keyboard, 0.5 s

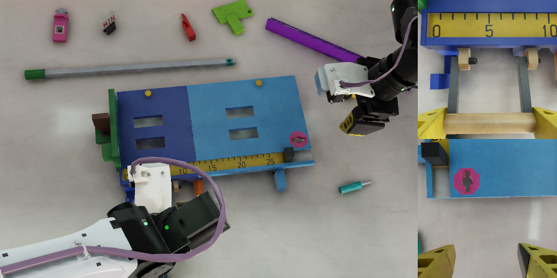R 253 762 394, -41 91 -5, -13 -1 99, 50. L -53 814 225, -6 86 51, 99 -1 13, 66. Camera 859, 4 91 41, 100 -4 0

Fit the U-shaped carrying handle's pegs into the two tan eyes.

R> x1 L> d1 r1 s1 z22
